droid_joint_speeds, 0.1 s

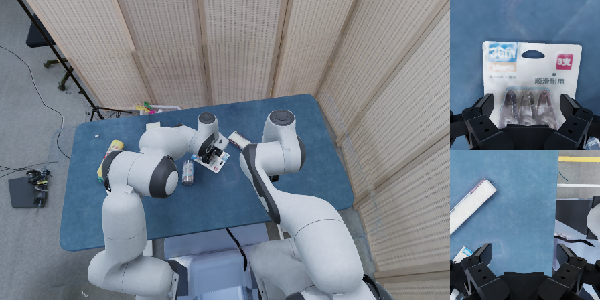R joints 1 -41 1 -154 0 112 44, 324 -241 296, -3 -2 -100, -100 -5 3, 85. L joints -15 34 -12 -112 11 146 47, 548 -22 20, -1 -1 -100, -82 58 0, 85. Camera -83 -47 1224, 48 -3 -88, -9 -100 -1

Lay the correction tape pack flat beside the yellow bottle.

[0.00, 0.00, 0.00, 0.00, 0.00, 0.00, 0.00, 0.00, 0.00, 0.00, 0.00, 0.00, 0.00, 0.00, 0.00, 0.00]
